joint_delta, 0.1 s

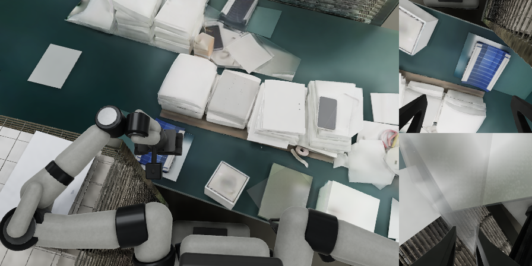R joints -18 97 -88 -124 124 -4 -17, 142 -218 60, 40 51 -76, -64 -44 -63, 19. L joints -33 92 -8 -141 10 -51 -91, 304 184 389, 1 -4 -100, -3 100 -4, 89. Camera 25 52 1212, 38 2 -92, 5 -100 0

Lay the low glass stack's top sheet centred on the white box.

R498523491498485506452481
